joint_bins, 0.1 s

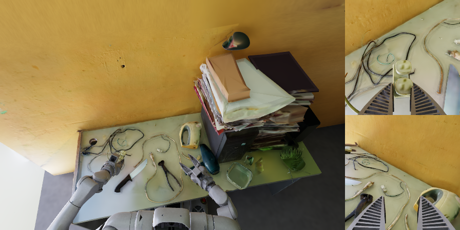R joints -116 -28 5 -161 -3 -36 26, 401 -67 165, 76 54 -37, 65 -70 30, 66. L joints 125 59 -54 -146 -79 63 20, 413 361 110, 66 -3 -75, -29 -93 -21, 33. Camera -102 -7 1374, 57 2 -82, 4 -100 0

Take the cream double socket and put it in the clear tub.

141 119 125 134 130 130 137 123 132 141 129 127 143 120 111 0
